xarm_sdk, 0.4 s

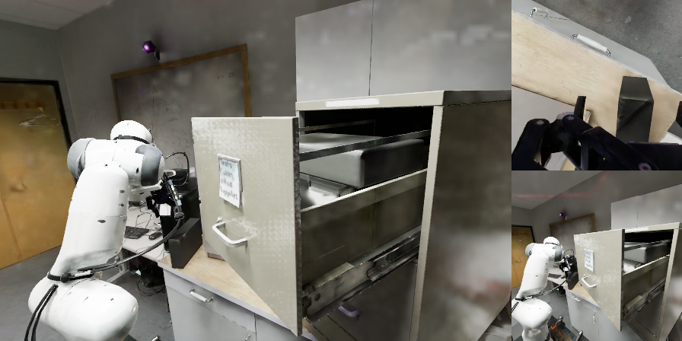R 500 382 306, 5 -18 -98, -35 92 -19, 87. Camera -171 -572 756, 81 54 -23, 55 -83 -5
arm.set_servo_cartesian([499.9, 382.5, 305.6, -169.3, -1.0, -159.2])
arm.set_gripper_position(846)

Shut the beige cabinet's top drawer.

arm.set_servo_cartesian([464.2, 333.4, 328.0, -163.5, -0.3, -160.1])
arm.set_gripper_position(850)
